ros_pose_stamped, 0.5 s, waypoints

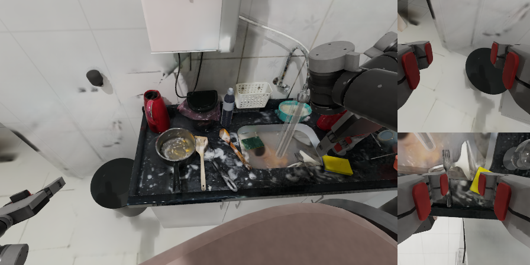R 249 -695 119, 8 -7 -99, -28 -96 5, 60. L 615 425 26, 74 3 -68, 3 -100 0, 106. Base. Head -24 52. Camera 71 -30 777, 57 -25 -78, -41 -91 0
right_pose: {position: {x: 0.2486, y: -0.6949, z: 0.1190}, orientation: {x: 0.989, y: -0.141, z: 0.045, w: 0.030}}
right_gripper: {position: 0.0600}
left_pose: {position: {x: 0.6146, y: 0.4253, z: 0.0255}, orientation: {x: -0.915, y: -0.014, z: -0.403, w: 0.008}}
left_gripper: {position: 0.1060}
base: {forward: 0.0000, left: 0.0000, turn_left: 0.000}
head: {pan: -0.420, tilt: 0.902}

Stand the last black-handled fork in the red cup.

right_pose: {position: {x: 0.2201, y: -0.6343, z: 0.0667}, orientation: {x: 0.993, y: -0.120, z: -0.003, w: -0.002}}
right_gripper: {position: 0.0593}
left_pose: {position: {x: 0.6145, y: 0.4254, z: 0.0255}, orientation: {x: -0.915, y: -0.014, z: -0.402, w: 0.008}}
head: {pan: -0.419, tilt: 0.901}
